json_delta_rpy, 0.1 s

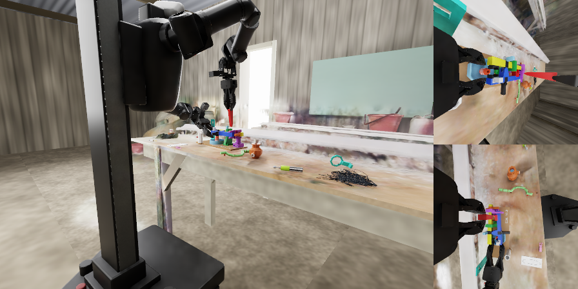R 471 -84 233, 8 -1 -100, 16 99 0, 17. L 509 59 53, -10 -83 -54, -99 12 0, 38. Camera -577 -840 258, 76 62 -18, 63 -77 0

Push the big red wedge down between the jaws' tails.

{"right": {"grip": 0.03}, "left": {"position": {"x": -0.3, "y": -2.2, "z": -1.2}}}
